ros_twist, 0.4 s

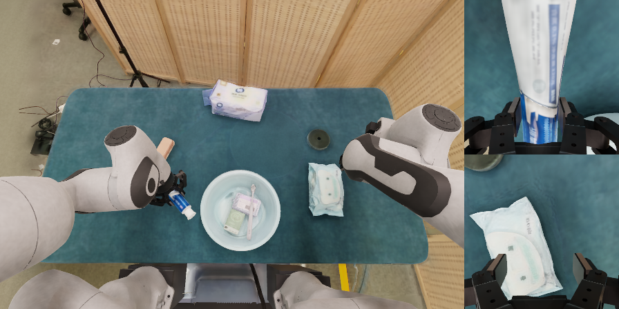R 373 -402 151, 0 0 -100, -31 -95 0, 65. L 284 167 94, -21 -17 -96, 70 -71 -3, 35. Camera 139 -24 858, 37 1 -93, 3 -100 0

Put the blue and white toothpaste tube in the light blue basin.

right_twist: {linear: {x: 0.000, y: 0.000, z: 0.000}, angular: {x: 0.00, y: 0.00, z: 0.00}}
right_gripper: {position: 0.065}
left_twist: {linear: {x: 0.000, y: -0.001, z: 0.021}, angular: {x: -0.01, y: -0.01, z: 0.00}}
left_gripper: {position: 0.000}
